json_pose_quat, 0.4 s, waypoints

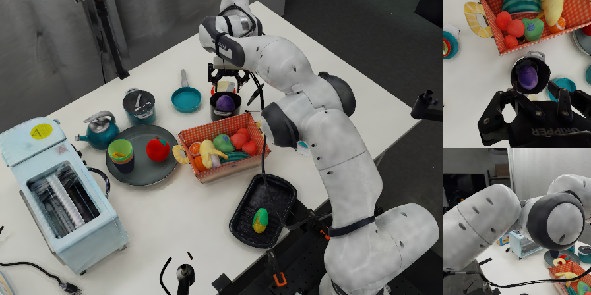R 712 -206 133, -12 19 -97, 62 78 7, 73. Camera -29 460 1233, 43 -37 -83, -66 -75 0
{"arm": {"position": [0.712, -0.206, 0.133], "rotation": [0.088, -0.324, -0.939, -0.070], "gripper": 0.073}}

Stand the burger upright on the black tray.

{"arm": {"position": [0.615, -0.263, 0.156], "rotation": [0.059, -0.335, -0.939, -0.039]}}
